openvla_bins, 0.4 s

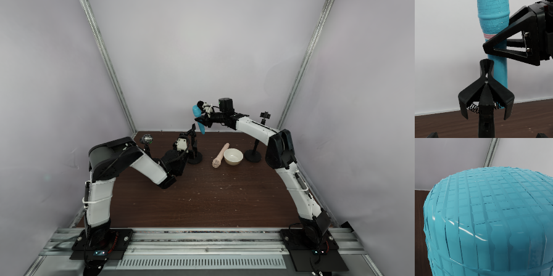R -54 -120 811, -89 -8 45, 33 -79 52, 36. L -96 16 744, 22 -72 66, 98 15 -15, 75. Camera 670, 2 -79 -62

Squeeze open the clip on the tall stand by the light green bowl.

123 130 129 128 127 130 0 128 128 128 128 128 128 205
